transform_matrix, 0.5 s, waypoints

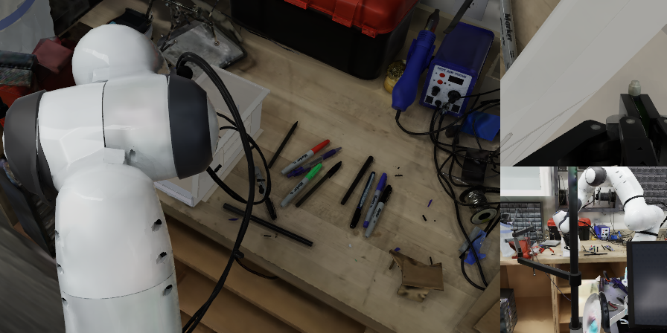R 529 325 26, 21 -34 -92, -63 67 -39, 7. Camera -100 -195 1072, 52 33 -79, 54 -84 0
matrix: -0.751 -0.628 0.205 0.529 -0.656 0.672 -0.344 0.325 0.078 -0.393 -0.916 0.026; gripper: 0.007

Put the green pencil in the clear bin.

matrix: -0.748 -0.621 0.233 0.536 -0.660 0.658 -0.364 0.321 0.073 -0.426 -0.902 0.026; gripper: 0.019
